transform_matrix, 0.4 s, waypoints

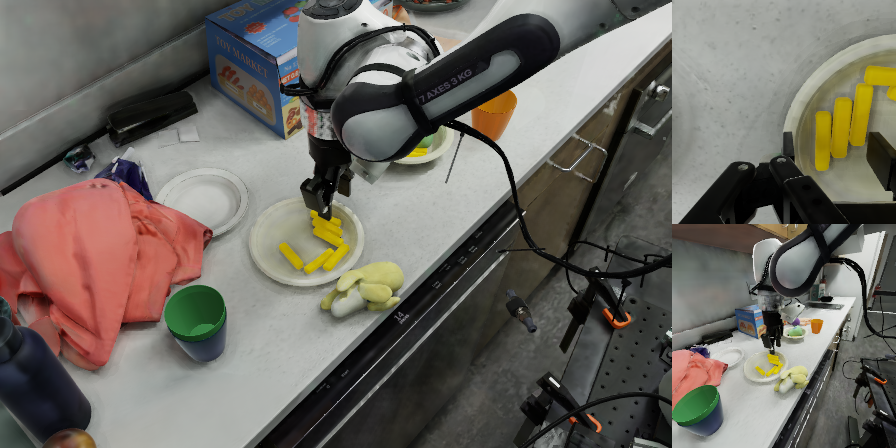R 603 41 57, 1 -1 -100, 1 100 -1, 53. Camera 247 611 802, 34 -55 -77, -86 -52 -1
matrix: -1.000 0.008 0.008 0.603 0.008 1.000 -0.011 0.041 -0.008 -0.011 -1.000 0.057; gripper: 0.053

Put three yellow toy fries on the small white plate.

matrix: -1.000 0.017 0.000 0.612 0.017 1.000 -0.007 0.057 0.000 -0.007 -1.000 0.054
